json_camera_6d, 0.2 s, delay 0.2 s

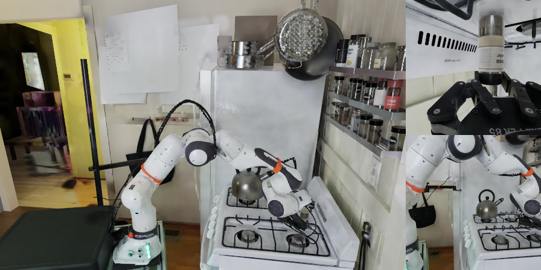R 526 327 1351, 66 7 75, -72 -20 66, 42. Camera 795, 0 -96 -28
{"arm": {"position": [0.526, 0.327, 1.351], "rotation": [-0.193, 0.978, 0.079, -0.725, -0.197, 0.661], "gripper": 0.042}}

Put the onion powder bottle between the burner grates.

{"arm": {"position": [0.528, 0.333, 1.347], "rotation": [-0.189, 0.978, 0.089, -0.709, -0.199, 0.676], "gripper": 0.078}}
